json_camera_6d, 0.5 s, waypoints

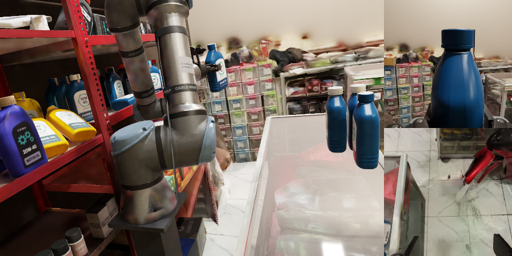R 729 -334 657, 32 69 65, 93 -7 -37, 87. L 91 -268 1184, 52 -32 79, 84 1 -55, 55. Camera 391, -16 -95 -28
{"right": {"position": [0.729, -0.334, 0.657], "rotation": [0.209, -0.717, 0.665, 0.926, -0.075, -0.371], "gripper": 0.087}, "left": {"position": [0.091, -0.268, 1.184], "rotation": [-0.167, -0.946, -0.277, 0.836, 0.013, -0.549], "gripper": 0.055}}

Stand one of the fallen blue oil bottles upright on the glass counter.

{"right": {"position": [0.729, -0.334, 0.657], "rotation": [0.209, -0.717, 0.665, 0.926, -0.075, -0.371], "gripper": 0.087}, "left": {"position": [0.259, -0.179, 1.040], "rotation": [-0.166, -0.949, -0.270, 0.413, 0.182, -0.892], "gripper": 0.015}}
